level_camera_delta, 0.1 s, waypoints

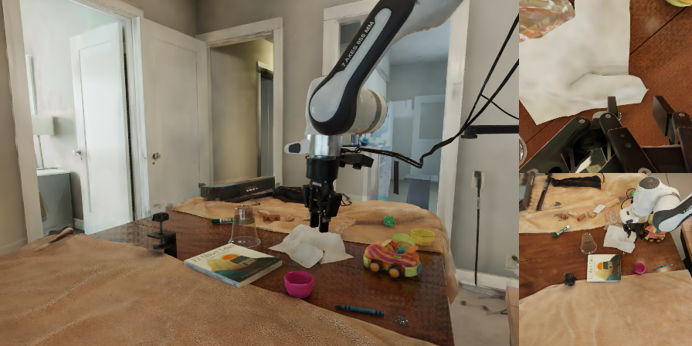R 144 215 702, -3 100 0, 34 1 -94, 40. Camera 315, 0 12 99, 100 1 0

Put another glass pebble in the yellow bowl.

R439536487500476496499
